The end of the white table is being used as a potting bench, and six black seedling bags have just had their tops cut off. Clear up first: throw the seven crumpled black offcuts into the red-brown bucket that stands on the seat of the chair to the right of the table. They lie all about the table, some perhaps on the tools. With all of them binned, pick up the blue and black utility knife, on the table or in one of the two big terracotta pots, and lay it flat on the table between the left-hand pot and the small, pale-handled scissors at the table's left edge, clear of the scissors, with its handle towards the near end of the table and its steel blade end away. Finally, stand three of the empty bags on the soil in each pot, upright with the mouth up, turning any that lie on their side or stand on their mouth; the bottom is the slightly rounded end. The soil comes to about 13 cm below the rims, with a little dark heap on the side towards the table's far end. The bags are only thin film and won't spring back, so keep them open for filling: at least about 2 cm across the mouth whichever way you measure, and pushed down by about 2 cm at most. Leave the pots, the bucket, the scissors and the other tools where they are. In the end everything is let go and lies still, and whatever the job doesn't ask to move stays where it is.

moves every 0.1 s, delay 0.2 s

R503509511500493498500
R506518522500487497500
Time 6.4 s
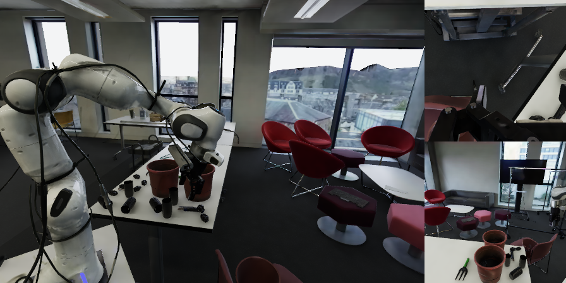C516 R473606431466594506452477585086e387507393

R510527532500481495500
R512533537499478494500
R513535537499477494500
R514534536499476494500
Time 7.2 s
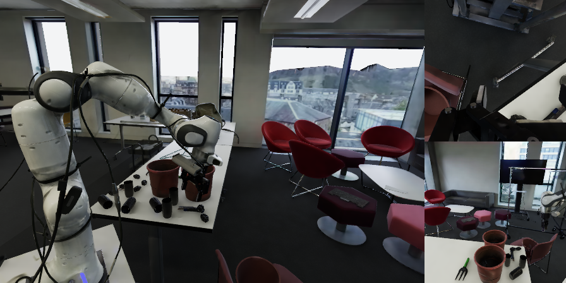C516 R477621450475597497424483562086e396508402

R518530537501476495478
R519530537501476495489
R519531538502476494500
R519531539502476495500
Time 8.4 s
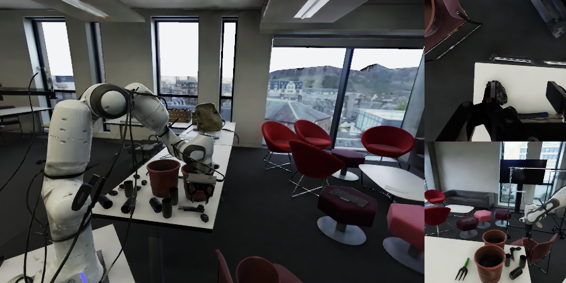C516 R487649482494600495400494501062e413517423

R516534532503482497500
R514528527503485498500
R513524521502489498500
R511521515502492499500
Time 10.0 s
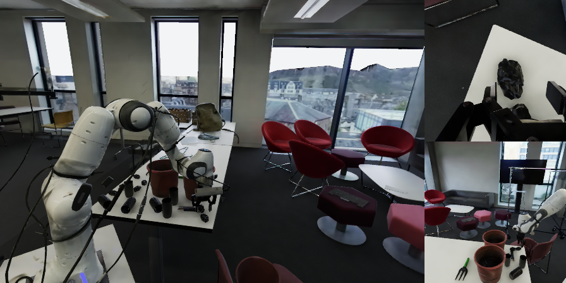C516 R491670494498600498403498476062e424529435

R505501504
R504501502
R502501500
hold
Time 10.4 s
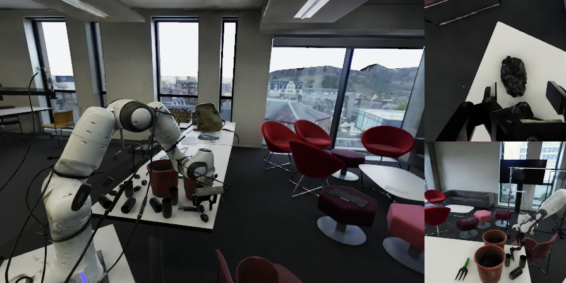C516 R492670496499600499403499474062e425529435

hold
hold
hold
hold
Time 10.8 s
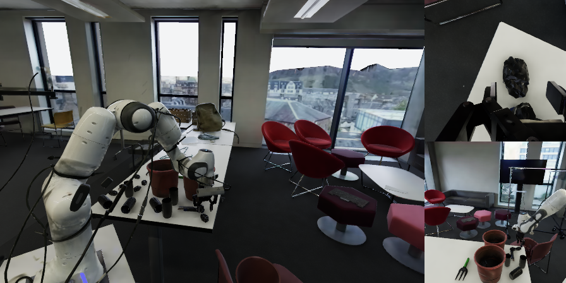C516 R493670496499600499403499474062e426530436

hold
R501511502
R503520504
R503522505
R503525504
R503523503
R502520503500499500500
R502514502
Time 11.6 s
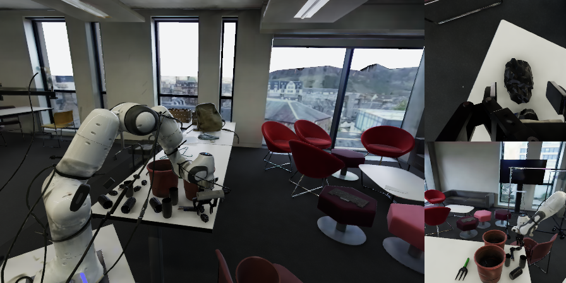C516 R493676496499600499403499474062e428533437

R501510502
R501508501
R500508500
R500509500
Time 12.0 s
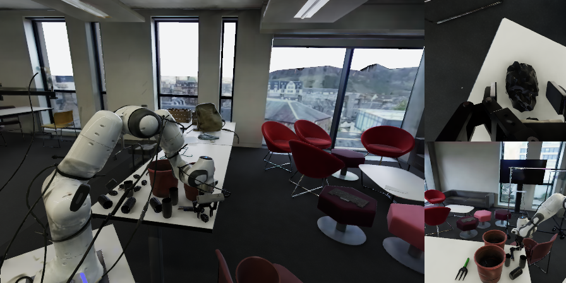C516 R493680496499600499404499473062e429535439

R500507500
R500506500
R501502500500500500460
R501499500500500500460
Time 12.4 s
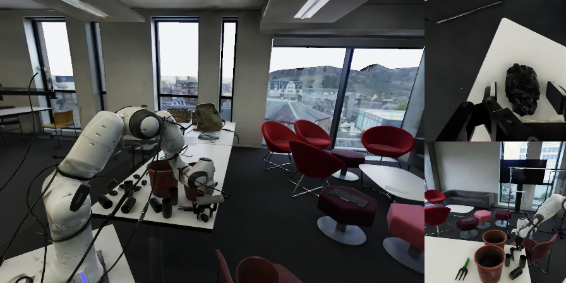C516 R493682496499600499404499473062e430536439

R501497500500500500460
R501497500500500500460
R500497499500500500461
R500497499500500500462
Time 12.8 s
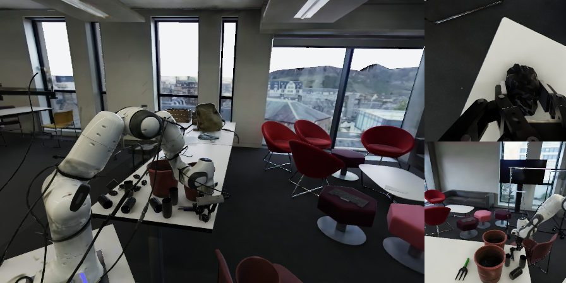C516 R493682496499600499404499473038e430536440

R500498499500500500462
R500498499500500500462
R500498499
R500498499
R500498499
R499498499
R499498499
R499498499
R499498499
R499498499
R498499499
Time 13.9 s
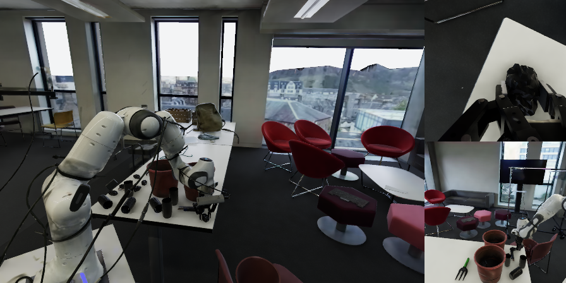C516 R493682496499600500404499473038e430536439

R498500499
R498500498
R498500498
R503480494
R507460491500499501490
R518461481500497501490
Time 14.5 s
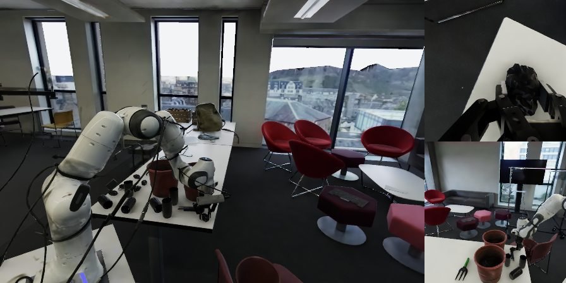C516 R493681496500600500404500473038e430535438

R525469472499495501490
R529484467499494501490
R530499465499493501490
R531507467499493502490
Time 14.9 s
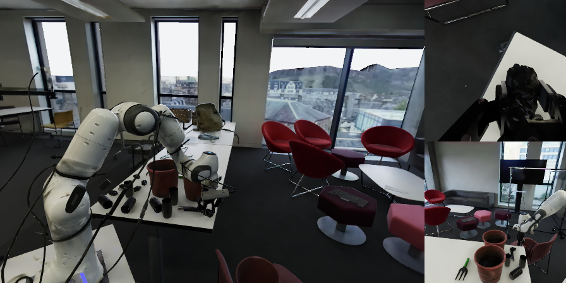C516 R501671490500600500405500469038e429531433

R531510469499493502490
R533514472499493502490
R536518474499493502490
R537520476500493501490
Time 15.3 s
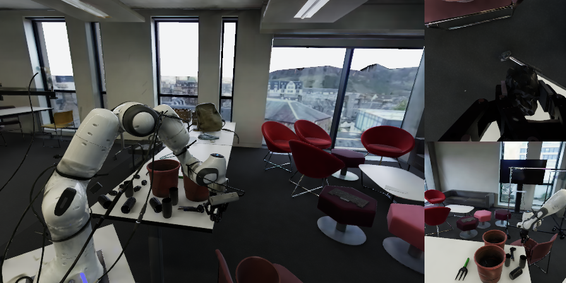C516 R510671478500600500407500463038e433531429

R538523476500493501490
R538525476500493501490
R539526477500493501490
R540526478500493501490
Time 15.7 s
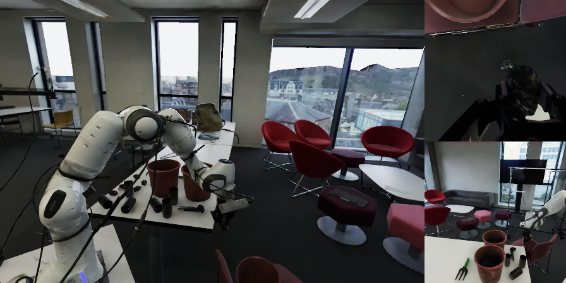C516 R520676467500600499410500456038e439536425

R540527478500493501490
R540527478500493501490
R540528477500493501490
R539528477500493501490
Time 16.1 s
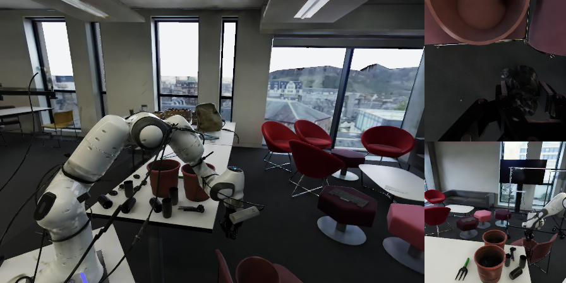C516 R529680459500600499413500450038e445540422

R539528477500493502490
R539529477500493502490
R539530477500493502490
R539531477500493501490
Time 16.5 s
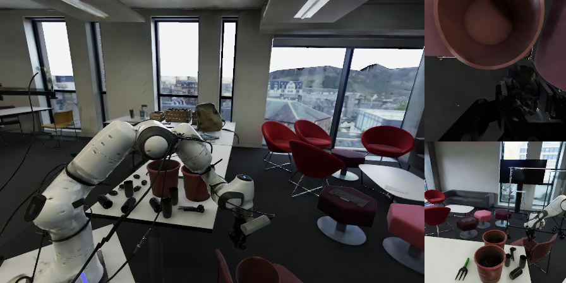C516 R539686450500600499417500444038e451547419

R538535479500494501490
R536538481500494501490
R532538484500494501490
R526533490500496501490
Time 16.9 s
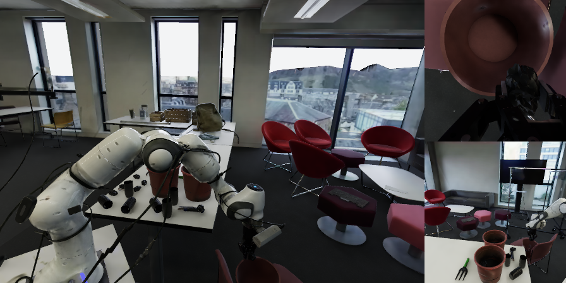C516 R548693441500600499420500439038e457556415

R519532496500497501526
R514530502500498501526
R510529504500498501526
R508527505500499501519
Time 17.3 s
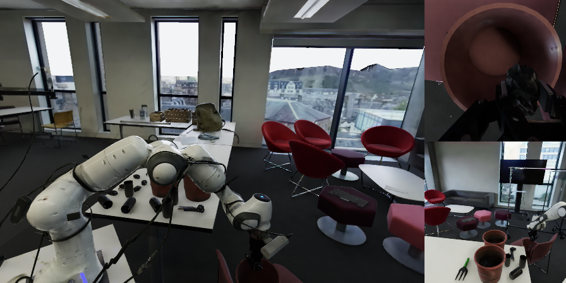C516 R553700436500600499422500437044e460564413

R507524504500499501510
R507521504
R507519503
R506519503
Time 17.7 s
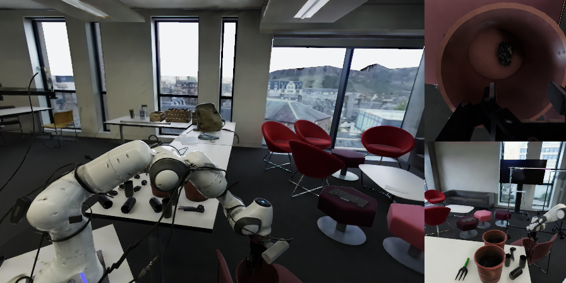C516 R554705436500600499423499436064e462569413

R506519503
R505517503
R505514503
R505512504
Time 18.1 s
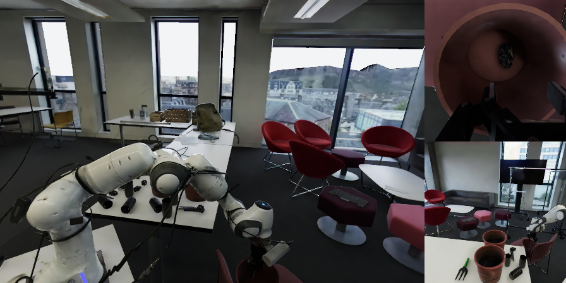C516 R555708436500600499423499436064e462571413

R504510504
R504509504
R503508503
R502506503
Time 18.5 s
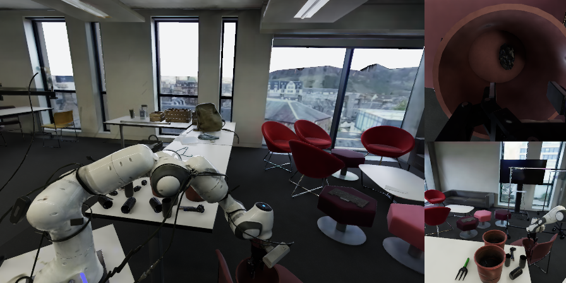C516 R555709436500600499423499436064e463573413

R501503502
hold
hold
R499498500
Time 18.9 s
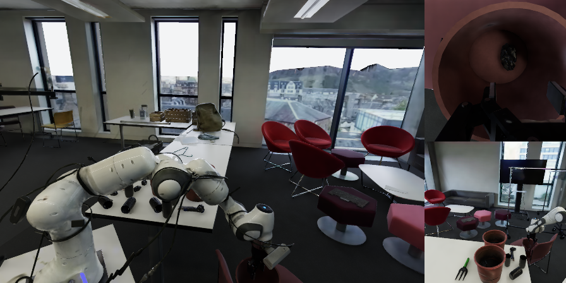C516 R556711437499600499423499436064e463576413

R499498500
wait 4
R499499499
R499499499
R499499499
R493476502
R487454506500499500500
R473440514499498501500
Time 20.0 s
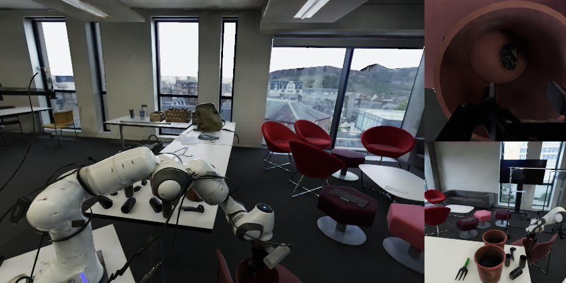C516 R556711438500600499423499436064e463573414

R459434520
R445439525499498502500
R437445527499498502500
R432452526
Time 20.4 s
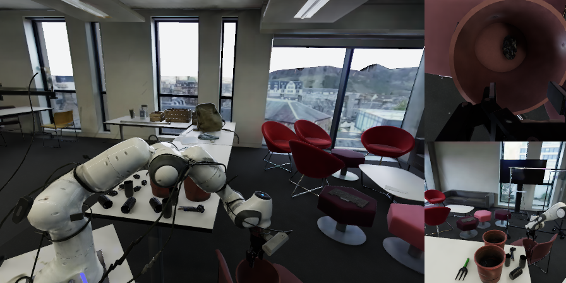C516 R551694444500600499426499433064e458561415

R431455525500499501500
R436462522
R443468518500500498500
R449473516
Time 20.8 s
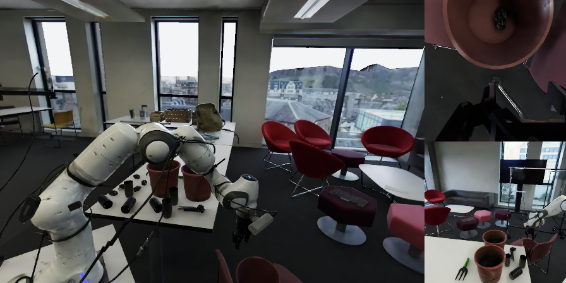C516 R534682453496600498429496430064e450545418

R452476515501501497500
R453477516501501497500
R454478517501501497500
R454478518501501497500
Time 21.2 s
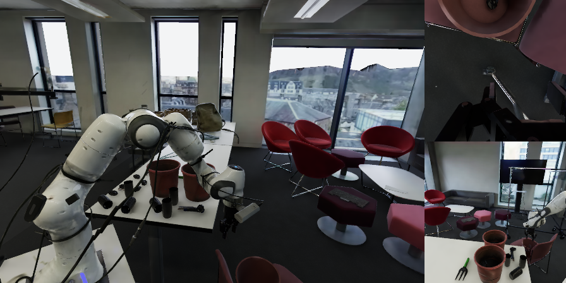C516 R520675459496600498431496428064e441534419

R455478519501501497500
R455479518501501497500
R456480518501501497500
R456480518501501496500
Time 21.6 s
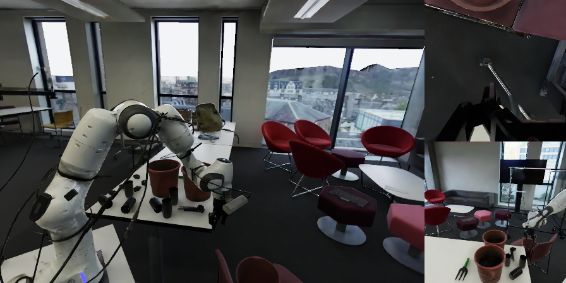C516 R508669466496600498432496427064e433527420

R456481519502501496500
R456481519502500496500
R456482519502500497500
R457483519502501497500
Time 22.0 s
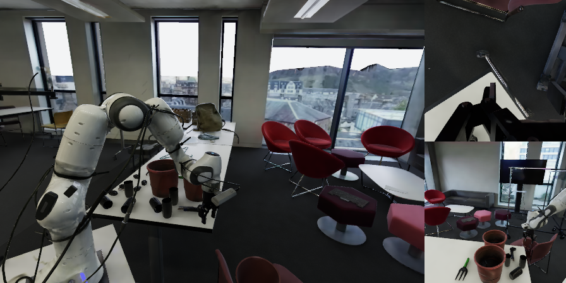C516 R495664472497600498434496425064e425522420

R457483520502501497500
R456484521502501497500
R456485521502501497500
R456486521502501498500
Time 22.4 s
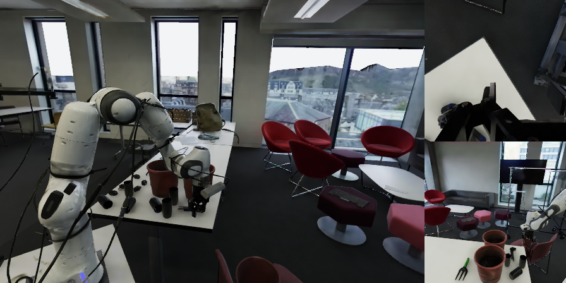C516 R483660479497600497436496423064e418518420

R456486521502502498500
R456487521502502498500
R455487521502502498500
R455488521502502499500
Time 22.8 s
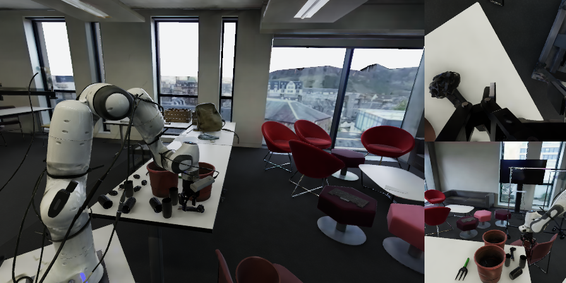C516 R470657486498600497438497421064e411515420

R455488521502502499500
R455489521502502499500
R455489520502502499500
R454490520502501500500
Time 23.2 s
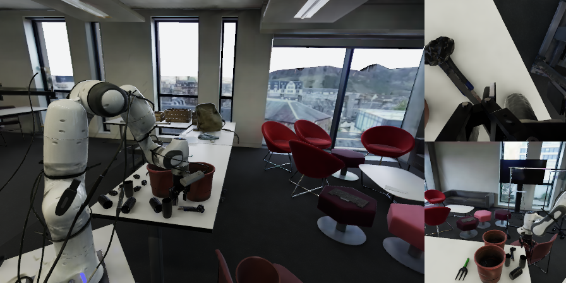C516 R457654493499600498440498420064e405513420

R454490520
R454491520501502500500
R455491520501502500500
R454492520
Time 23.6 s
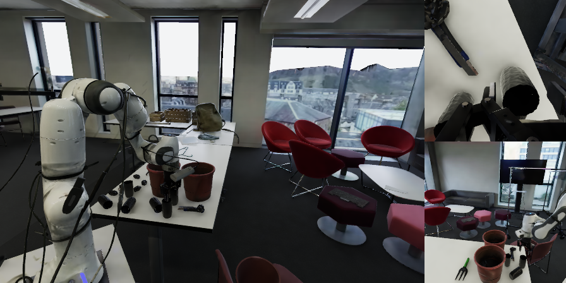C516 R444652500500600498442498418064e401512420

R455493520501501500500
R455493520
R455494520
R456494521501502500500
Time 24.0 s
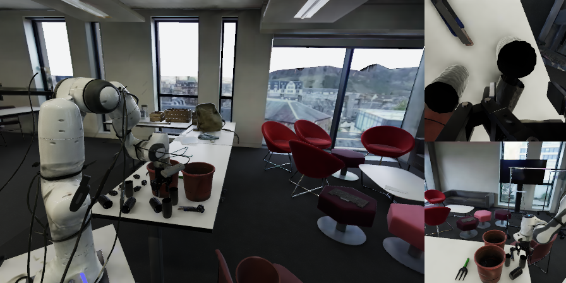C516 R431651507500600499445499417064e397512421

R457494523501501500500
R457494524
R458495525500501500500
R458496526
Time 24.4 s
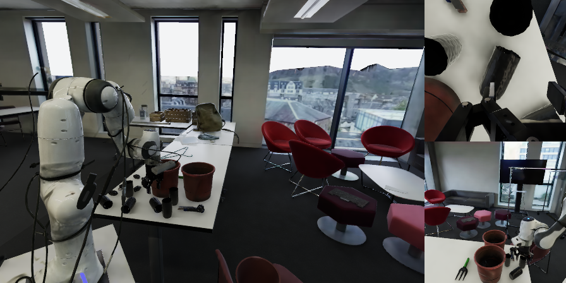C516 R417649512500600499446499416064e394512422

R458499527500501500500
R458501529500500500500
R458503529
R458503530500500501500
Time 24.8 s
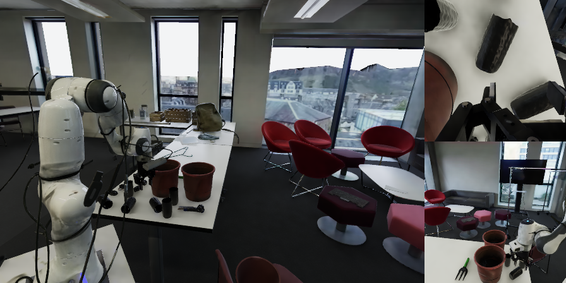C516 R404648519501600499448500414064e393512424

R457504530
R457504531500501501500
R457505531500501501500
R456505531
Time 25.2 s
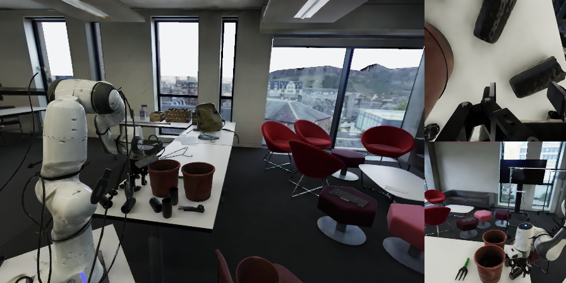C516 R392648526501600500451500413064e392514429

R456505531500501501500
R456506532500500501500
R456506532
R456507532500500501500
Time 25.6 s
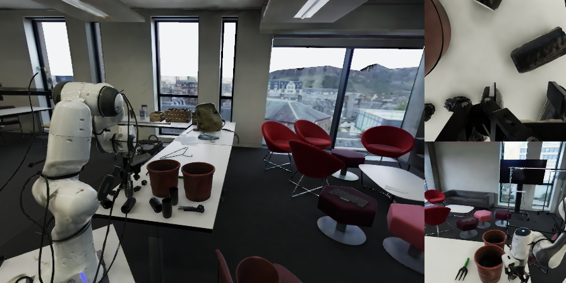C516 R378648534501600500453500412064e392517436

R456508532
R455510533500501500500
R456511533500501500500
R456515533499501501500
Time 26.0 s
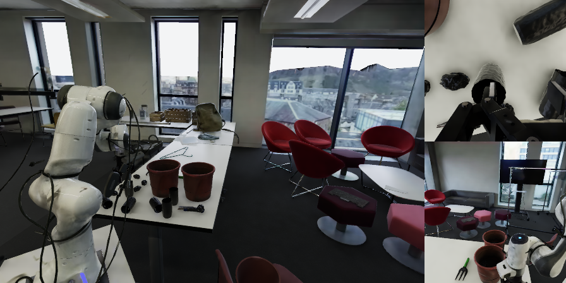C516 R367649540501600500455501411064e391521442

R458519532
R460522533499501501500
R463528532
R467531529499501501500
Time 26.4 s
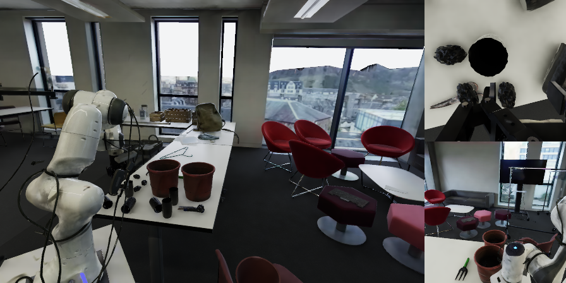C516 R352653548500600500457500410064e389528451

R472531526
R477528523
R484521519
R489518515
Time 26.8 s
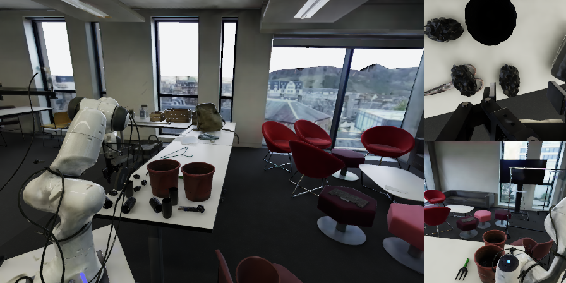C516 R345659553499600499459499409064e387534457

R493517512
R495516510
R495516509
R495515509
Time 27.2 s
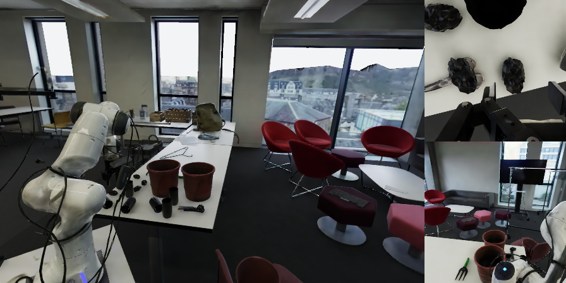C516 R343664555499600498459498409064e386539461

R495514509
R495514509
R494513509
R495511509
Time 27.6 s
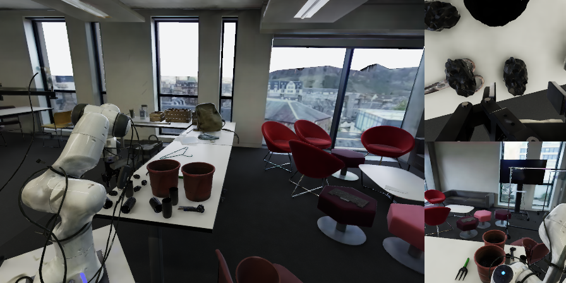C516 R342667555500600497459497409064e385541463

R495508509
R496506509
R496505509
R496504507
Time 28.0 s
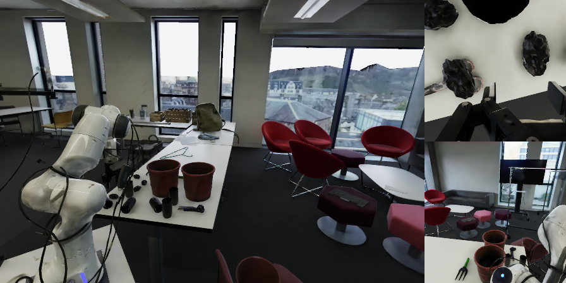C516 R342668556500600497458497409064e385542464

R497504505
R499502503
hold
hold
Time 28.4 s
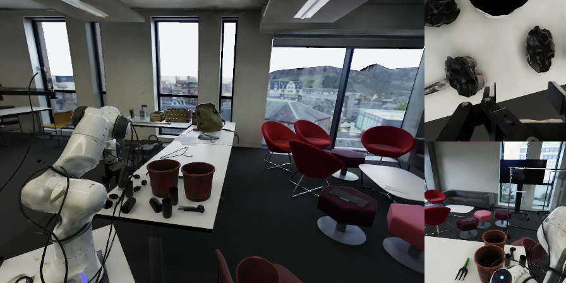C516 R341670557500600499456499410064e384543464

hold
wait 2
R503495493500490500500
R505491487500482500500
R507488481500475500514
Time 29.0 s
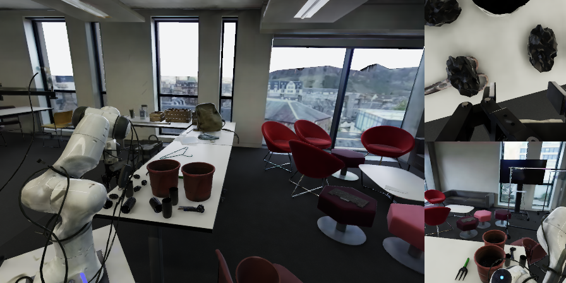C516 R341670557500600499457499410064e384543464

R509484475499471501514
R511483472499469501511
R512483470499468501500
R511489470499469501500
